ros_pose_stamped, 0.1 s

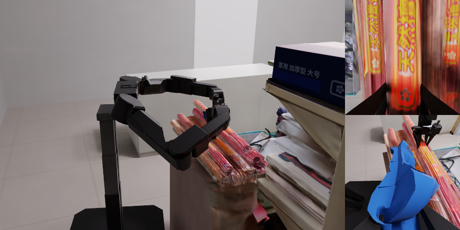R 543 -143 -52, 0 85 -52, 100 0 -1, 30. L 644 157 -189, 4 -31 -95, -98 -21 3, 41. Base. Camera 204 -1620 516, 8 94 -34, 100 -9 0
right_pose: {position: {x: 0.5428, y: -0.1426, z: -0.0518}, orientation: {x: -0.620, y: -0.614, z: -0.341, w: 0.348}}
right_gripper: {position: 0.0303}
left_pose: {position: {x: 0.6444, y: 0.1573, z: -0.1887}, orientation: {x: 0.770, y: -0.619, z: 0.113, w: 0.109}}
left_gripper: {position: 0.0405}
base: {forward: 0.0000, left: 0.0000, turn_left: 0.000}

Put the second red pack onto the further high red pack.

right_pose: {position: {x: 0.5428, y: -0.1425, z: -0.0518}, orientation: {x: -0.620, y: -0.614, z: -0.341, w: 0.348}}
right_gripper: {position: 0.0000}
left_pose: {position: {x: 0.6667, y: 0.1669, z: -0.1885}, orientation: {x: 0.774, y: -0.613, z: 0.116, w: 0.109}}
left_gripper: {position: 0.0000}
